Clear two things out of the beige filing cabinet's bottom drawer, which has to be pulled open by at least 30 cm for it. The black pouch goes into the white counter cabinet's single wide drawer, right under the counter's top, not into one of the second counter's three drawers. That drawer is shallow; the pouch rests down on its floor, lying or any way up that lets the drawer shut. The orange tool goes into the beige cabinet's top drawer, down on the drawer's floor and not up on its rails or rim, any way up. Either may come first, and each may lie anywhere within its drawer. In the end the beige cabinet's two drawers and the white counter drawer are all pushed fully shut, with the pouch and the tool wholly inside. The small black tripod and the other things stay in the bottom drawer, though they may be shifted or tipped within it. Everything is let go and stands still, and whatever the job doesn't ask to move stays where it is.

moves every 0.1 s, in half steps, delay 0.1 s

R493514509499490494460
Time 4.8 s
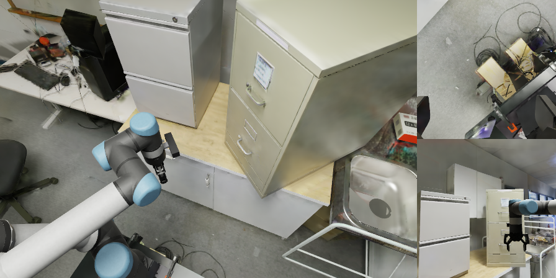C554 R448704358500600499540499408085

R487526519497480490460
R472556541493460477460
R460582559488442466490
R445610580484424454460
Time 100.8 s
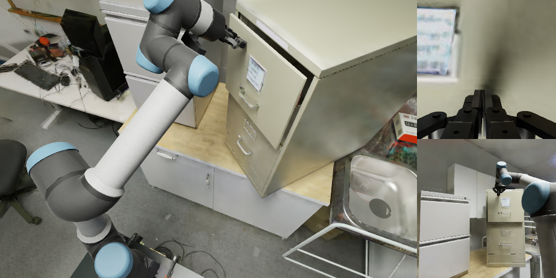C554 R522602414571561536454501589001

R522506515
R513508510
R507508509
R505508507
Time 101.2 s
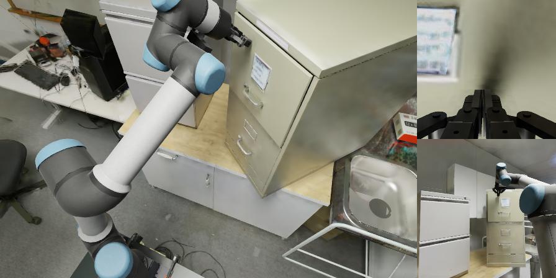C554 R525601415571561536454501589001

R505508507
R505508507
R507508507
R509508509
R511508509
R511508509
R511508509
R511508509
R511508509
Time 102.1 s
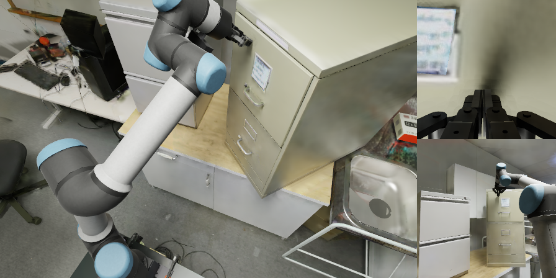C554 R525601416571561536454501589001

R511508509
R511508509
R511508509
R511508509
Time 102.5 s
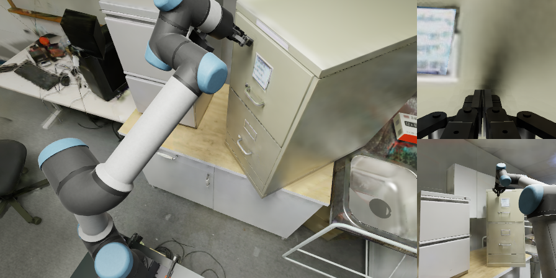C554 R526601416571561536454501589001

R511508509
R511508509
R511508509
R511508509
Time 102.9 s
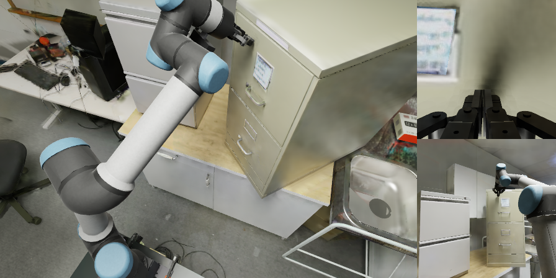C554 R527601416571561536454501589001

R511508509
R511508509
R500500500
hold
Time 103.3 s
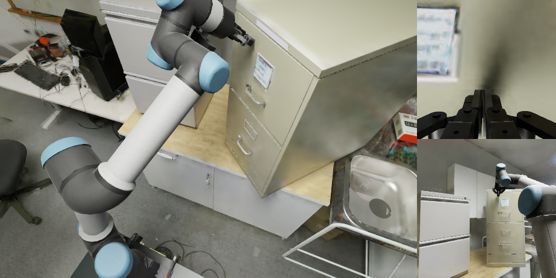C554 R527601416571561536454501589001

R498500498
hold
R481500489
R464502481
R428512462500500500540
R396520448500500500540
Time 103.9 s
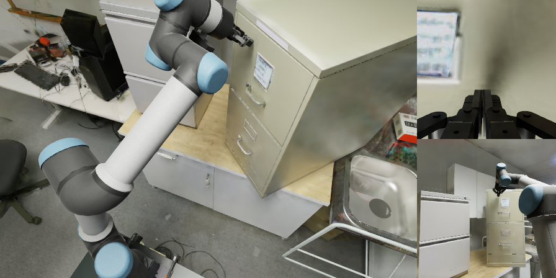C554 R526602416570561536454501589001

R371530437500500500540
R358536431500500500540
R373534437500500500540
R392530447500500498540
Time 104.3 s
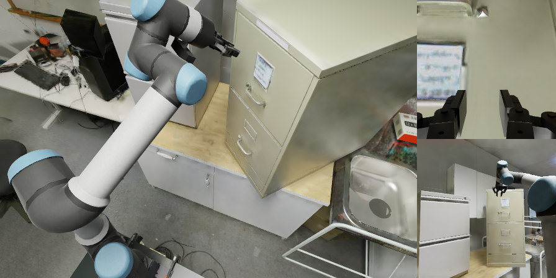C554 R512605408570562535454501589035

R424520464500500498540
R453512478500500500540
R473506488500500500533
R486504496500500500519
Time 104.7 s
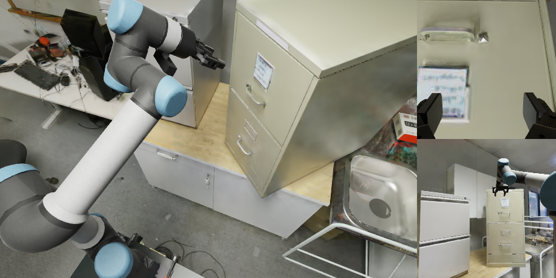C554 R501607403571561535455501589072

R492502499500500500506
R494502501
R496500501
hold
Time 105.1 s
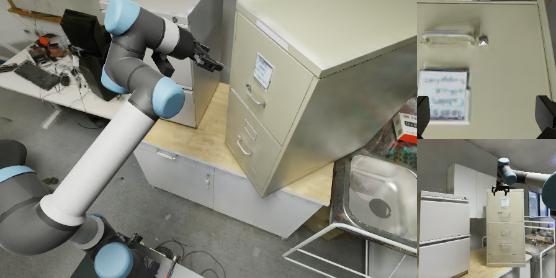C554 R500608402571561535455501589085

hold
hold
hold
hold
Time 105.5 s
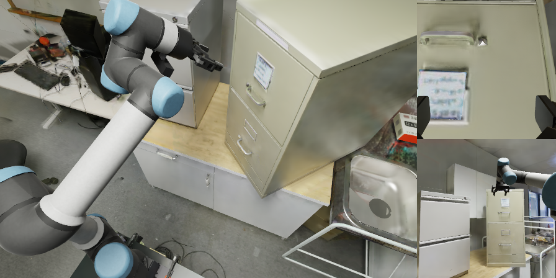C554 R500608402571561535455501589085

hold
hold
hold
hold
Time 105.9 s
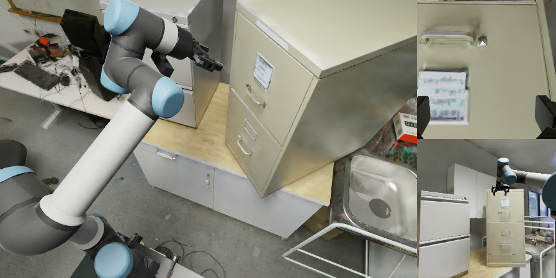C554 R500608402571561535455501589085

hold
hold
hold
hold
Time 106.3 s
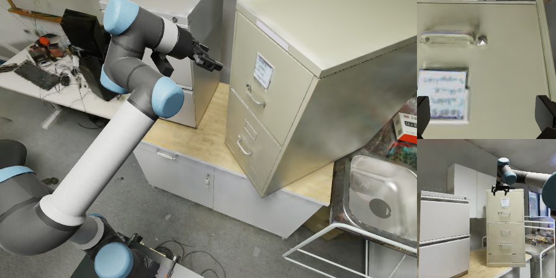C554 R500607402571561535455501589085

hold
hold
hold
hold
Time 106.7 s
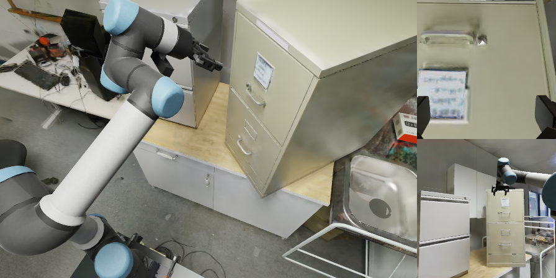C554 R500607402571561536455501589085

done
